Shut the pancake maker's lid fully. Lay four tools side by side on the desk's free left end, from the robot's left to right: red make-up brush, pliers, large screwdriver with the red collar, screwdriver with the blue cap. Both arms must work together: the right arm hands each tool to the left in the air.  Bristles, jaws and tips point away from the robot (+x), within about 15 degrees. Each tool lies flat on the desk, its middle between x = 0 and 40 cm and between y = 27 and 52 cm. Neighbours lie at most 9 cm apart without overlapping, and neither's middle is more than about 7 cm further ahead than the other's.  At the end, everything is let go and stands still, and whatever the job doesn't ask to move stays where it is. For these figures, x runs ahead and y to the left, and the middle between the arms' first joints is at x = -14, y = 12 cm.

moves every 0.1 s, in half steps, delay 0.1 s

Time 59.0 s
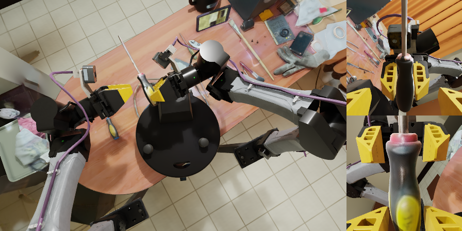C580 R485626285412500453477587544030 L473620290588500548524413456064

R502504501
R502504501
R502504501
hold
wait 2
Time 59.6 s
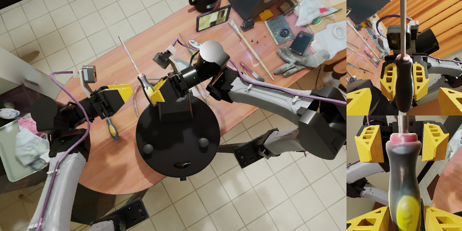C580 R485627285412501453478587544030 L473620290588500548524413456064

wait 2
L507504503
L516506504
L530508510501498498500
L535508514501494498500
L528506516503492499500
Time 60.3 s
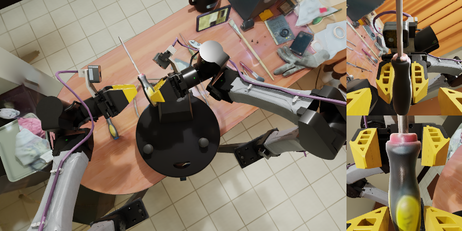C580 R485627285412501453478587544030 L478621290589500546522413457064

L519504516504490500500
L512502518504490500500
L510502519503492499500
L510502517503494499500
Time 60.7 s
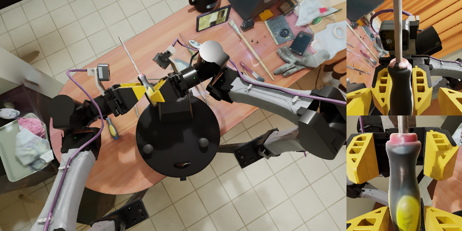C580 R485627285412501453478587544030 L482622292588500547523413457064

L509498516504494500500
L509490514506494500500
L509486514508494501500
L507484514508496501500
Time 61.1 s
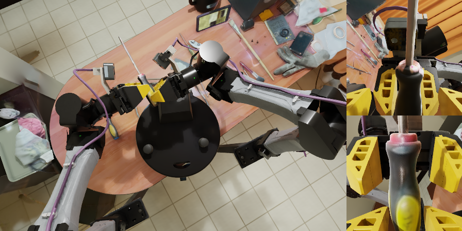C580 R485627285412501453478587544030 L484623293588501547523412459064

L501484513508496501500
L497482512508494501500
L496480511510494502500
L496480509510496502500
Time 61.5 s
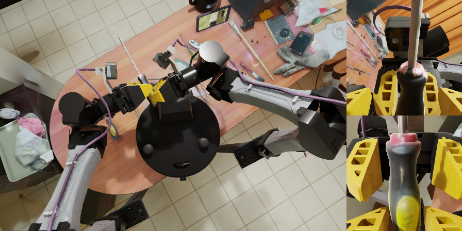C580 R485627285412501453478587544030 L485624294588501548523411460064

L496480509510496502500
L497482507508498501500
L499490504506498500500
L499494502
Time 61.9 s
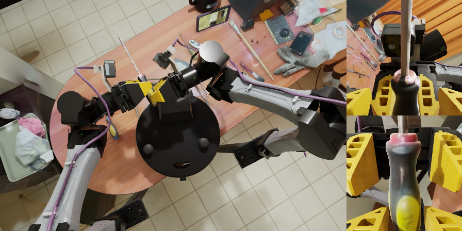C580 R485627285412501453478587544030 L485622295587500549524412458064

hold
hold
L500500500502500501460
L500500500502500501460
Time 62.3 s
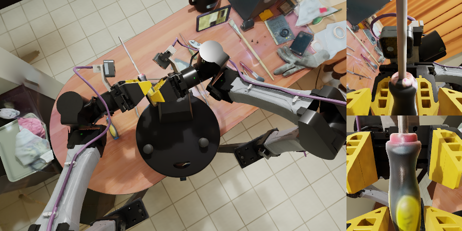C580 R485627285412501453478587544030 L484621295587499549524413457035

L500500500502500501460
L501500498502500501475
L501500498500500500477
L501500498500500500477
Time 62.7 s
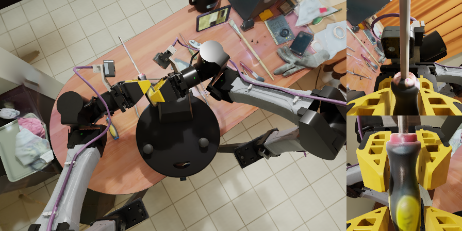C580 R485627285412501453478587544031 L484622295587499549524413457023

L501500498500500500477
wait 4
R500500500498500499522
R500500500498500499522
R500500500498500499519
hold
hold
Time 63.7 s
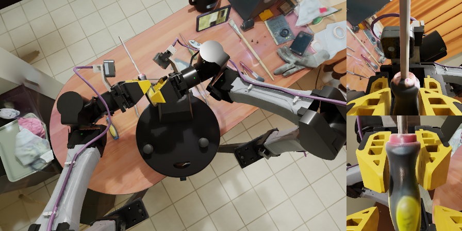C580 R485627285412501453478587543051 L484622295587499549524413457023

hold
R507500505 L491500494
R514500508 L484500491
R532500517503504499500 L469502481
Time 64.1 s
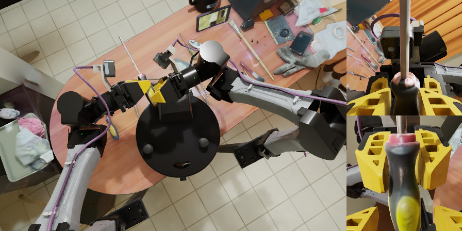C580 R485627285411501454478588543051 L484622295587499549524413457023

R550498526505508498500 L455502471497498501490
R564498539507516494500 L435500463494492504490
R572502542510520491500 L430492455493490506490
R555512530506514490500 L450490458493494506490
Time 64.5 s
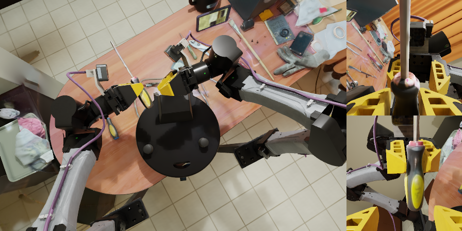C580 R494624292407502464483586548051 L476624293583502555528413460023

R551524535507518483500 L454504458486492507490
R551534544507522477500 L454524460477490510490
R546532540506520479500 L458528464475490507490
R547530549511522478500 L451534465474486511490
